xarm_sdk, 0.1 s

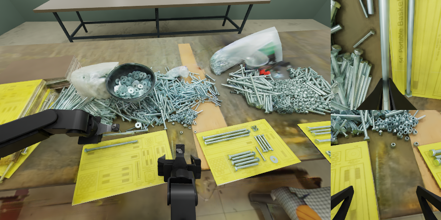R 435 -249 54, 76 -3 -64, -2 -100 2, 99. L 525 80 68, 22 7 -97, -97 -8 -23, 9. Camera 287 -205 557, 60 1 -80, 0 -100 -1
right.set_servo_cartesian([435.1, -248.7, 54.2, 177.8, -49.8, 0.4])
right.set_gripper_position(844)
left.set_servo_cartesian([524.7, 79.9, 67.6, -166.8, 2.6, -84.4])
left.set_gripper_position(74)

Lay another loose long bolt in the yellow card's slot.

left.set_servo_cartesian([495.4, 66.0, 66.9, -167.5, 1.7, -82.4])
left.set_gripper_position(0)
